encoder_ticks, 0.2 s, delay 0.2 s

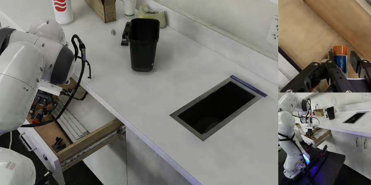R joints 18 66 23 -77 -1 111 5, 427 399 -131, -59 1 -81, -37 88 29, 34. Camera -142 -492 849, 63 41 -66, 55 -84 0
2251,2803,2304,1174,2032,3308,2102,34

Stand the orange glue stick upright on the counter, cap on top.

2263,2803,2293,1183,2019,3302,2105,34
